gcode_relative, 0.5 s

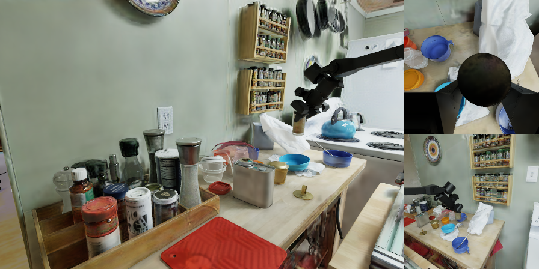R 424 -126 196, 57 -10 -81, -17 -99 0, 41. Camera 41 759 316, 74 -64 -21, -65 -76 -1

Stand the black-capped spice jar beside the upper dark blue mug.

G91 G1 X-86.2 Y-145.0 Z-9.9 A0.1 B0.2 C-20.3 S0.0
